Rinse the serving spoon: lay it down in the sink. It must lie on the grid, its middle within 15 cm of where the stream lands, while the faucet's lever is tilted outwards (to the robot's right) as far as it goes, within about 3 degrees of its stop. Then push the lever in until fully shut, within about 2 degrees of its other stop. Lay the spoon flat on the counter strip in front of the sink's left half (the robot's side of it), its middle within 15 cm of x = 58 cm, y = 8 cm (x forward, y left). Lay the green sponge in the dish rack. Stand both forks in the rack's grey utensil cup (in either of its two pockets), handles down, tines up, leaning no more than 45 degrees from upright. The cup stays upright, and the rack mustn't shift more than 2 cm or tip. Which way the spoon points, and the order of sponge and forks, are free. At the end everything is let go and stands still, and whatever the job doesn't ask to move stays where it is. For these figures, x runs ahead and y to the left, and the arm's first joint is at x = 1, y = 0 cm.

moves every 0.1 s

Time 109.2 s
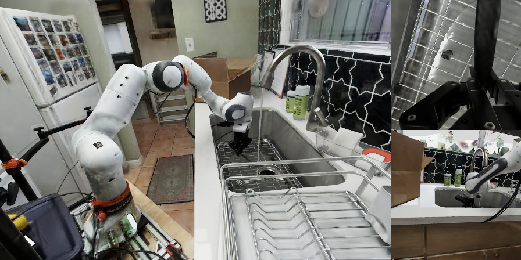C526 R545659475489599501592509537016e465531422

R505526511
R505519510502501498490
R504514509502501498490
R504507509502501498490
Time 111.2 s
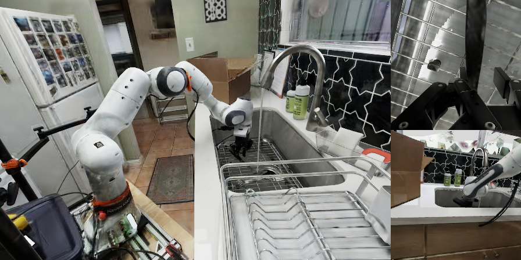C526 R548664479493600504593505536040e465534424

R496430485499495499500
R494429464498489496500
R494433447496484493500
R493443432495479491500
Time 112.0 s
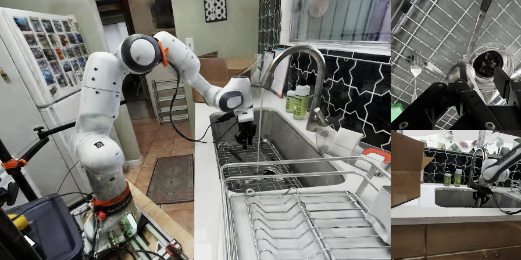C526 R552632450511599502575491565040e451509408

R494452430497475487500
R493464451498482490500
R492476472498489494500
R493487490498494497500
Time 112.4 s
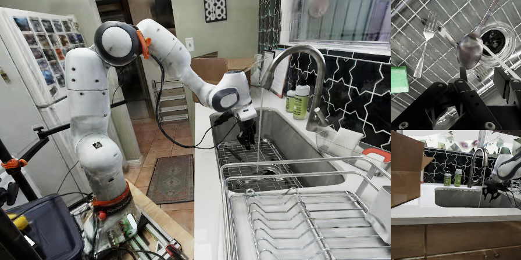C526 R551623436519598503563485576040e443500397

R497494499498496498500
R501497500498497498500
R502498500498497498500
R502497500
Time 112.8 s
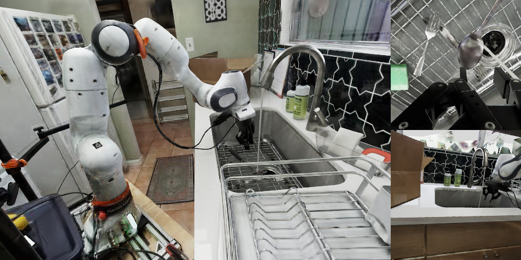C526 R550622436520598503560485579040e442500396

R502497499
R502498499
R502498498
R502498499
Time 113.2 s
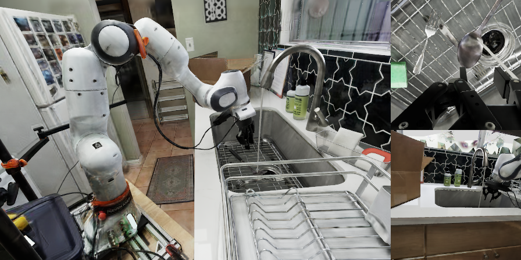C526 R550622436521598502559486579040e442500396

hold
hold
hold
hold
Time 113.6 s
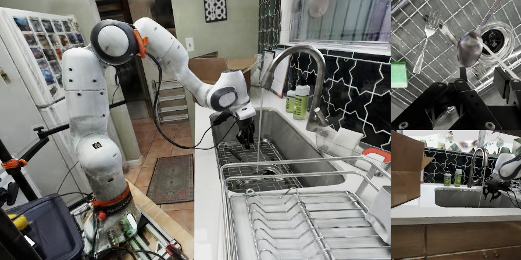C526 R550621436521598503560485579040e442500396

R501500500e501501501
R504498500500499500500e502501500
R508495499501497500500e502501500
R513491499501494499500e504501499
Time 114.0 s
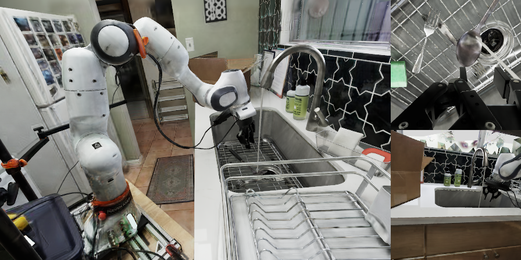C526 R551621435521598503559485579040e442500395

R518488499502490499500e505502499
R522485499502487498500e506502498
R526482499503485498500e507503498
R529480499504483497500e508503498
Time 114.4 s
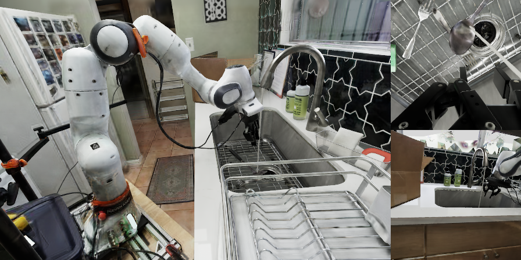C526 R557616434524597506550482585040e443500394

R532478499504482496500e509504498
R534476499504480495500e510504498
R537475498503479494500e512505498
R539474497503478493500e513506498
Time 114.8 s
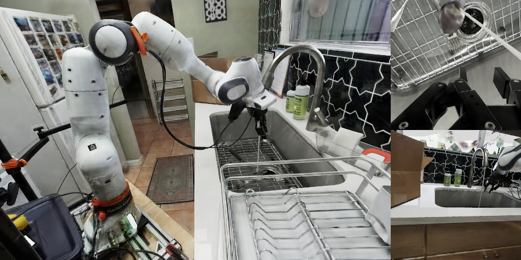C526 R567607432529595514532477592040e444500392

R541473496502477492500e514506498
R542472494502477491500e516507498
R543472494501477490500e517508498
R543472493501476489500e517508497
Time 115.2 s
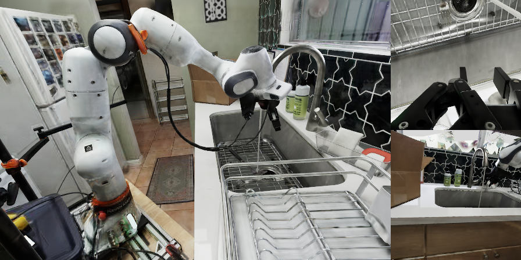C526 R578595428536591521509474596040e446500390

R542472492500477488500e517508497
R541472491500477487500e517508497
R540471490499478487500e517508496
R539472490499479486500e517508496
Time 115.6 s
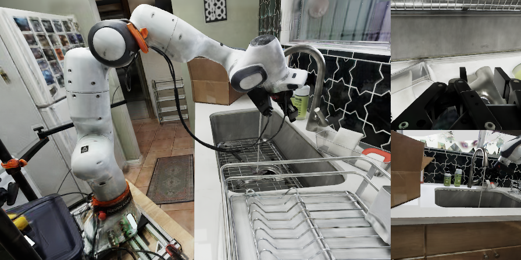C526 R587586424542586528488475596040e447500388

R537473490498480486500e517508496
R534475491498482487500e516508496
R532477492498483488500e516508497
R529479493498485489500e515508497
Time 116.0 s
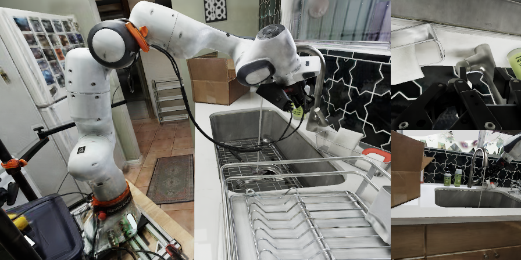C526 R596574418550580533467482593040e449501386

R526483494499486490500e515508498
R523487496499488491500e514507498
R519492499499490493500e513507499
R515497502500493495500e512507500
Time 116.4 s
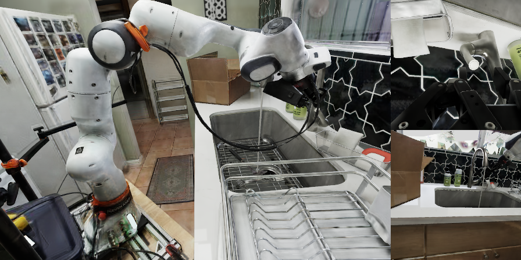C526 R601569414554577535458488590040e450502384

R512501505501494497500e511506501
R509504506501496499500
R508505506501496499500
R508506506501497500500
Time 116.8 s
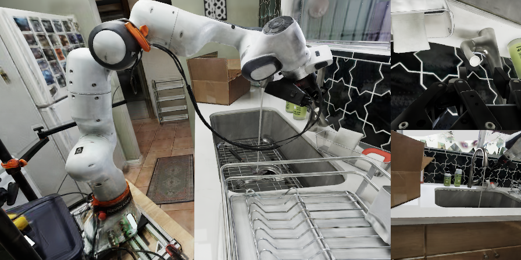C526 R602568414554576536456489589040e451502384

R508506506501497500500
R507505505
R505504503
R503501501
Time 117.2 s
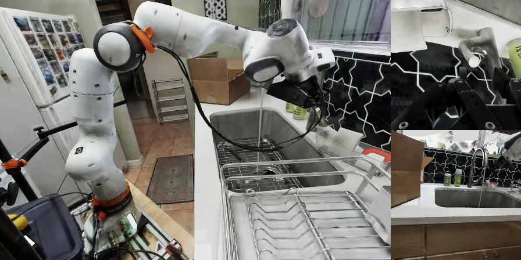C526 R604570416553576538454488588040e453503385

hold
R499498499
R498498499
R498499499
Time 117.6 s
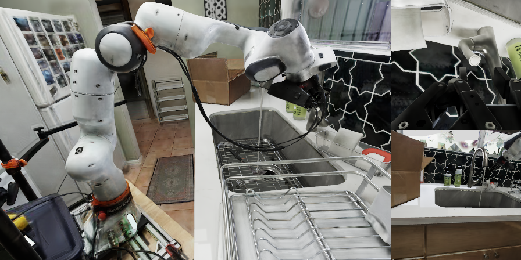C526 R604569416553576538454488588040e454503385

R498500499
R498500499
R498500500
R498500500
R498500501
R498500501
R506510506500501501487
R514520511500501502487
R522529515500502503490
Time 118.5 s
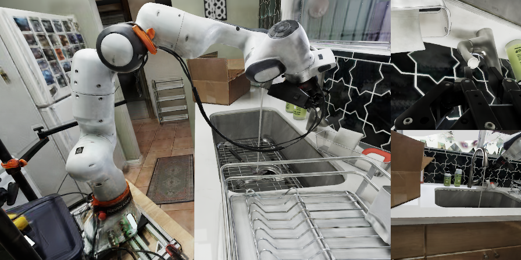C526 R604571417552576538453488588027e455504385

R530535517501503503500
R533535516501503502500
R533532514
R527521509
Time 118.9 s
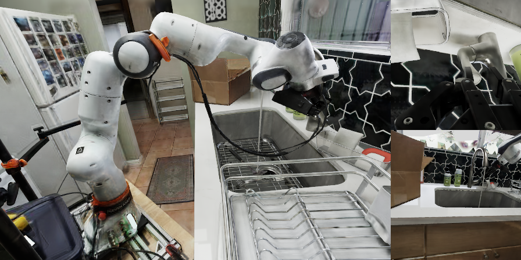C526 R610579421551577538454487588026e461509388

R523518503
R521516497
R519509493
R518504489
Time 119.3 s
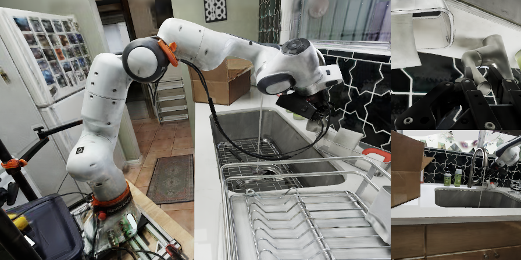C526 R613584421550578538455487588026e465513388

R517503488
R515503489
R514504490
R514505491
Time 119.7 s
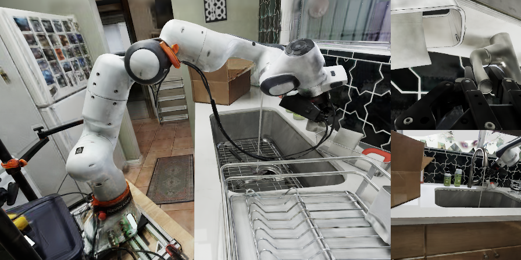C526 R615584418551578537456487589026e467514388

R514505492
R513506492
R512505494
R510504496
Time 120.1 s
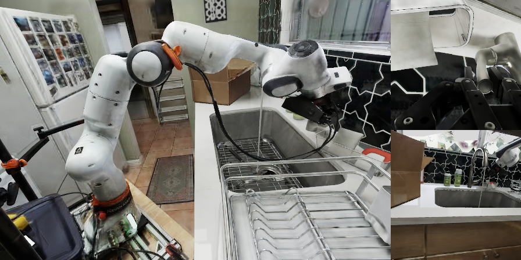C526 R617585416551578537456486589026e468515387

R508503498
R508503497
R508503497
R507503497
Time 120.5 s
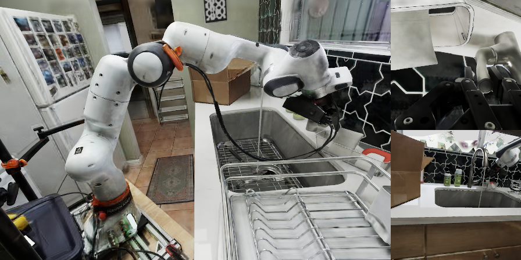C526 R618585417551577538456486589026e469515387

R506503497
R505503496
R504503496
R504503495
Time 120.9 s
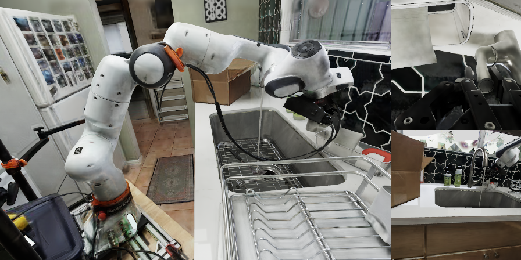C526 R618585417551577539455485588026e469516387

R503503495
R503503495
R503503495
R503503495
R502503495
R502503495
R502503495
R497500501
R493497507
R489495513
R486494519
R484494519
R482494521
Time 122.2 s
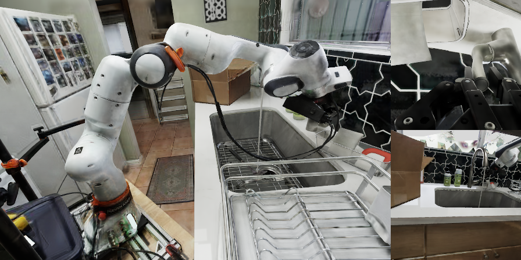C526 R619585419552576539455486588026e469516387

R481494520
R479493519
R478493519
R479493516
